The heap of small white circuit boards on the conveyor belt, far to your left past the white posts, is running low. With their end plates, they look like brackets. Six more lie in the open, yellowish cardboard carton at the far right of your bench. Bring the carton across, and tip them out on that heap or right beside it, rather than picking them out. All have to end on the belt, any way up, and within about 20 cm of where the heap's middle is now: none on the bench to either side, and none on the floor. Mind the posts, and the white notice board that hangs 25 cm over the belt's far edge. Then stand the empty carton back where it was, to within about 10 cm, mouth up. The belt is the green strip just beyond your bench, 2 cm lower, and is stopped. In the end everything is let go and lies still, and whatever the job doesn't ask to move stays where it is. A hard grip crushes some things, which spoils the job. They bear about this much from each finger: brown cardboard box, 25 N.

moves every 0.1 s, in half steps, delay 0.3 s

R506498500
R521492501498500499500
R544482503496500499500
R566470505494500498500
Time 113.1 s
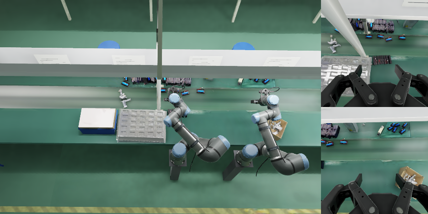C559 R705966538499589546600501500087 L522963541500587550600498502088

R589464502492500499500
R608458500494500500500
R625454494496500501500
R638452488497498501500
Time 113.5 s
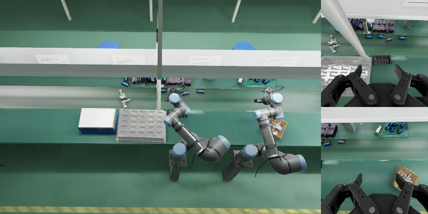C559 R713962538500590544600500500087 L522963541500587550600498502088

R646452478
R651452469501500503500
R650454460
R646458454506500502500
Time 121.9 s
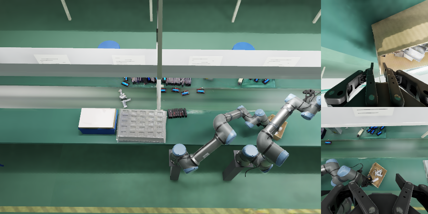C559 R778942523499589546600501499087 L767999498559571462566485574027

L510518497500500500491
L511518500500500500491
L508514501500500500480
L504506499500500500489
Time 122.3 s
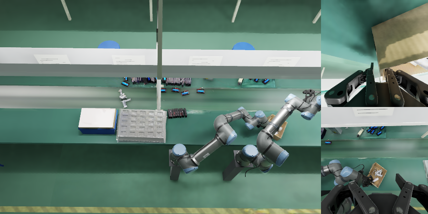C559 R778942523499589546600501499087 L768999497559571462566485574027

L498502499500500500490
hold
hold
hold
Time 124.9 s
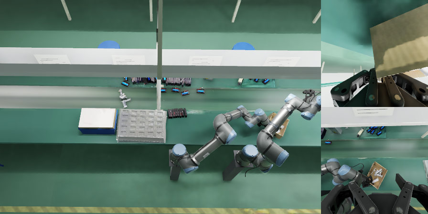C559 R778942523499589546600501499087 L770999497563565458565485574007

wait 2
L491494507
L465482526499502502500
L424464551501504504500
L381448570500506506500
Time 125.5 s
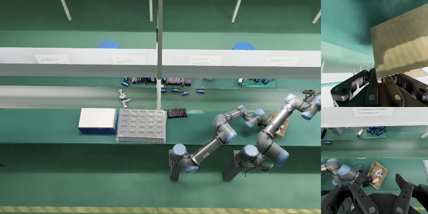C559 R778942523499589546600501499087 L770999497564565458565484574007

L343432578498508506500
L311424572496508505500
L286418557492508504500
L273420534491508501500
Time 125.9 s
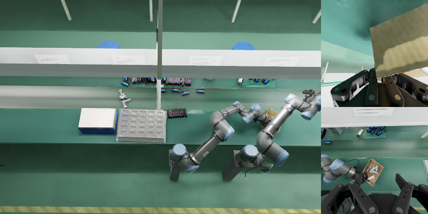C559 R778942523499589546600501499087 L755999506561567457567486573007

L271424510488506498500
L280434485489504494500
L300444467488502492500
L328458453491502490500
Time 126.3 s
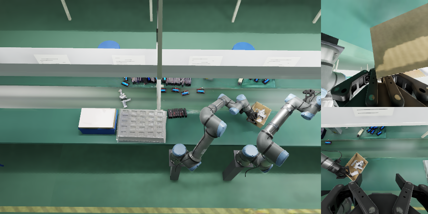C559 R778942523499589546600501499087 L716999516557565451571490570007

L361470448491502490500
L397480455492500493500
L437488469495500496500
L473496486
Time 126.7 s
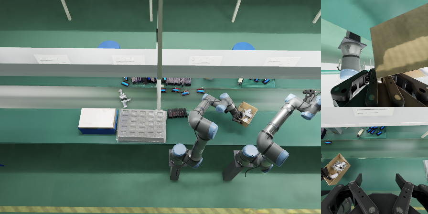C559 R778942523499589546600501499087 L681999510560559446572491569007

L494502494
L499504497
L499504497
L499504497
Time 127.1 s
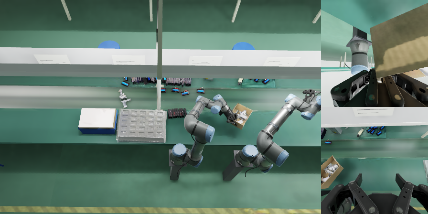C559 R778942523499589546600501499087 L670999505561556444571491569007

L499504497
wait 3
L489500507
L458496523504498501500
L413490547508494503500
L366482560511492504500
L327478561513492505500
L298474547515492505500
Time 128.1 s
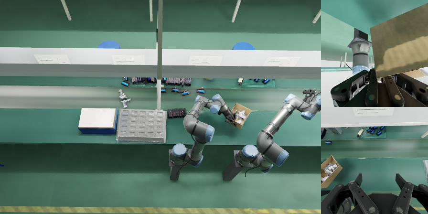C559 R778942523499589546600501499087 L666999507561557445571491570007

L283472524513494505500
L281470494511494504500
L289468465508496501500
L312468437507498498500
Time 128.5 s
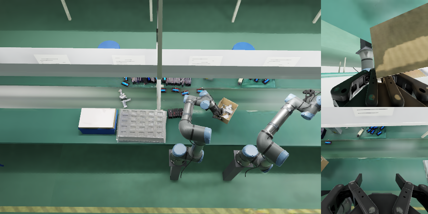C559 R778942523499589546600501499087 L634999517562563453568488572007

L340468419504500495500
L375470411503500492500
L406472411503500491500
L435476421503500491500
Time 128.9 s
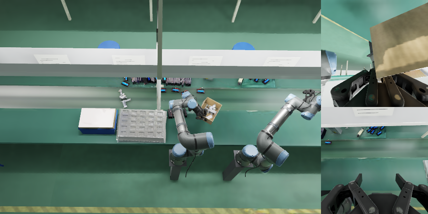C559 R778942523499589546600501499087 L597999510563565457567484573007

L458482438503500492500
L477490462
L491496484
L497498497
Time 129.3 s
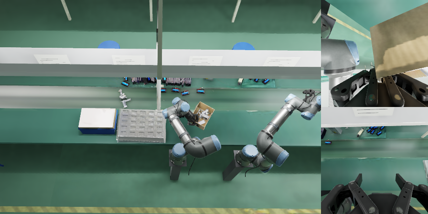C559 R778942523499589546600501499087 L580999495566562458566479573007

hold
hold
hold
L487498506
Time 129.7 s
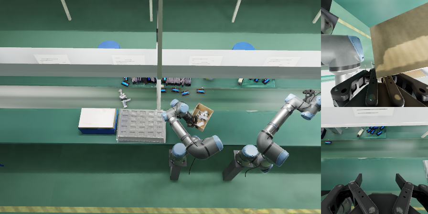C559 R778942523499589546600501499087 L578998491567562458565479573007

L453496517497498501500
L402490531497496503500
L347486537494494504500
L301482529492494506500
L268482508488494504500
L247480477487492502500
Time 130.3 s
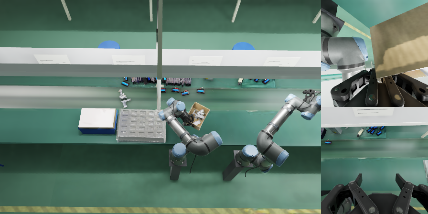C559 R778942523499589546600501499087 L567997495567562458564480574007

L243482442488492498500
L252484409489492494500
L278490389490494492500
L317492383490494492500
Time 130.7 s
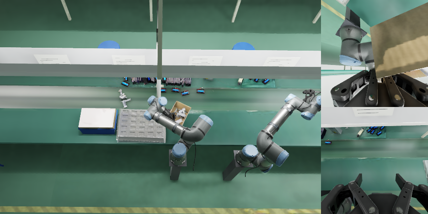C559 R778942523499589546600501499087 L525993495567560457562487578007

L365496396494496494500
L419496431498498495500
L467500469
L492500493
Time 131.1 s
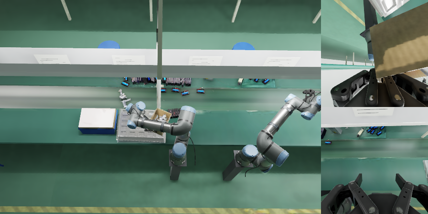C559 R778942523499589546600501499087 L486991475571554456558490581007

hold
hold
hold
L490502509
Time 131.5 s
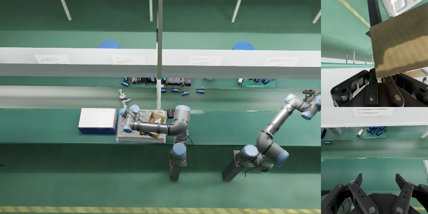C559 R778942523499589546600501499087 L479991469573553456557489581007

L467504533501496503500
L433512569502492505500
L402522607506488506500
L382536640508486507500
L372550669510484508500
L375566689511484506500
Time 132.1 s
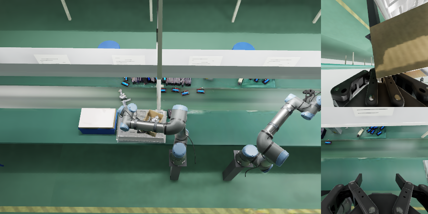C559 R778942523499589546600501499087 L471992477573555459555489583007

L386580701513484507500
L403590701511484504500
L422590689511486504500
L443584665510488501500
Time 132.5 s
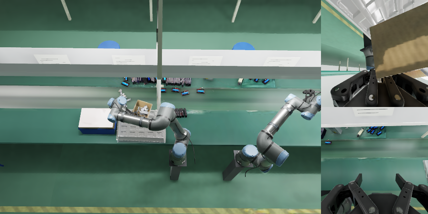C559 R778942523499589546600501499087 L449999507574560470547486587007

L464568630508492501500
L481546582504494499500
L493522538
L499506510
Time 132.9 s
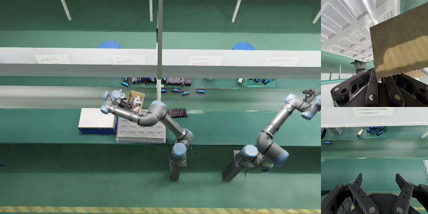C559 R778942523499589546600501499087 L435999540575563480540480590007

hold
hold
hold
hold
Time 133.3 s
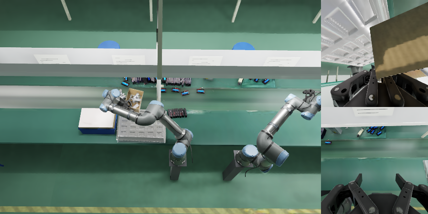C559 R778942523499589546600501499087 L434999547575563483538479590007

L490498505497498509500
L478496509494496517500
L468492512493496525500
L476492508495498520500
L478492509495498520500
L476492508493496521500
L470490513492496527500
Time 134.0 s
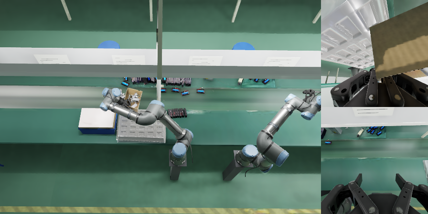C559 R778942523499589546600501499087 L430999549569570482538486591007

L475490510494498521500
L477490511494496521500
L475490510492492523500
L472490513492490527500
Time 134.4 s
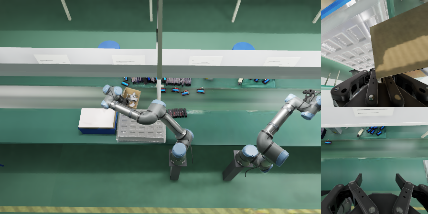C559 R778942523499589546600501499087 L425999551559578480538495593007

L472490513492490527500
L472488513492492527500
L472486513492492527500
L482490508496494518500
